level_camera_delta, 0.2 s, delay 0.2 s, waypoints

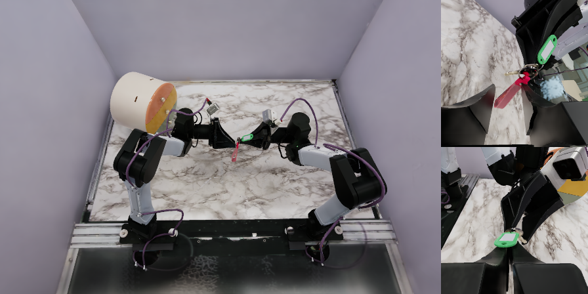R 84 748 458, -100 -2 -1, -1 -5 100, 2. L 42 789 477, 100 2 -2, 0 -69 -72, 43. Camera 954, 0 87 50, 100 0 0

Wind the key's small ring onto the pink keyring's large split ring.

R502516510492504497498 L497486496507505497501
